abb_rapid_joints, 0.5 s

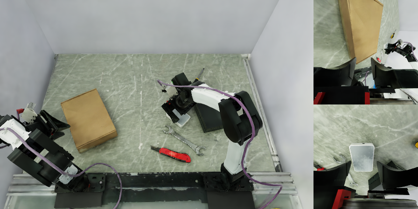R joints 28 107 68 -34 -6 -16, 319 -124 33, 22 23 -95, 72 -70 -1, 88. L joints 55 75 48 -62 48 18, 194 380 132, 63 -41 -66, 33 -62 71, 51. Camera -189 2 958, 52 -1 -85, -1 -100 1
T_ROB_R: MoveAbsJ [28.5,107.1,68.2,-34.2,-6.0,-16.4], vmax, fine, tool0;
T_ROB_R: g_MoveTo 88.0;
T_ROB_L: MoveAbsJ [55.5,75.4,48.4,-62.5,48.3,18.5], vmax, fine, tool0;
T_ROB_L: g_MoveTo 50.7;

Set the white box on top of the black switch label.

T_ROB_R: MoveAbsJ [29.2,108.3,66.0,-31.3,-5.4,-16.4], vmax, fine, tool0;
T_ROB_R: g_MoveTo 88.1;
T_ROB_L: g_MoveTo 50.3;
